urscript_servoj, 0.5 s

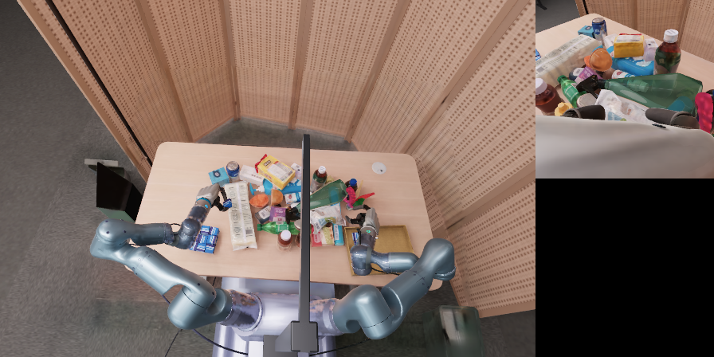R joints 36 -75 30 -129 1 93 -4, 403 -267 230, 54 72 -43, 77 -63 -9, 43, tips -28 92 114, -46 131 134, -46 75 91, -54 66 72, -70 68 55. L joints -39 -50 -33 -127 -9 51 44, 391 230 258, -1 -61 -79, 96 23 -19, 32, tips -4 93 118, 12 124 139, 18 75 88, 38 80 89, 57 85 83. Camera -96 35 1308, 51 3 -86, 7 -100 1
servoj([0.6272, -1.3099, 0.5321, -2.2526, 0.0162, 1.6291, -0.0716]) # right
rq_move(146) # right
set_thumb([-0.028, 0.092, 0.114]) # right
set_index([-0.046, 0.131, 0.134]) # right
set_middle([-0.046, 0.075, 0.091]) # right
set_ring([-0.054, 0.066, 0.072]) # right
set_little([-0.070, 0.068, 0.055]) # right
servoj([-0.6794, -0.8715, -0.5839, -2.2229, -0.1624, 0.8834, 0.7724]) # left
rq_move(173) # left
set_thumb([-0.004, 0.093, 0.118]) # left
set_index([0.012, 0.124, 0.139]) # left
set_middle([0.018, 0.075, 0.088]) # left
set_ring([0.038, 0.080, 0.089]) # left
set_little([0.057, 0.085, 0.083]) # left

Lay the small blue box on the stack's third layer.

servoj([0.8291, -1.5230, 0.6291, -1.9287, 0.5852, 1.9553, -0.2181]) # right
rq_move(128) # right
set_thumb([-0.027, 0.092, 0.114]) # right
set_index([-0.046, 0.130, 0.134]) # right
set_ring([-0.054, 0.066, 0.071]) # right
servoj([-0.2107, -1.1617, -0.3129, -2.0859, 0.8451, 1.0570, 0.8808]) # left
rq_move(225) # left
